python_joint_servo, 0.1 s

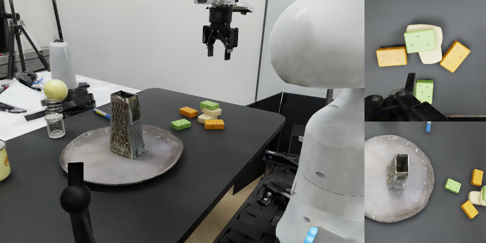R joints -47 20 2 -103 -1 122 -117, 451 -452 237, -1 -2 -100, -95 30 1, 79. Camera -17 438 427, 52 -75 -40, -82 -57 1
arm.servo_j([-0.821, 0.355, 0.042, -1.796, -0.016, 2.136, -2.036])
arm.gripper.move(0.079)

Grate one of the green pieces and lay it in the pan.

arm.servo_j([-0.828, 0.370, 0.045, -1.779, 0.009, 2.137, -2.063])
arm.gripper.move(0.080)
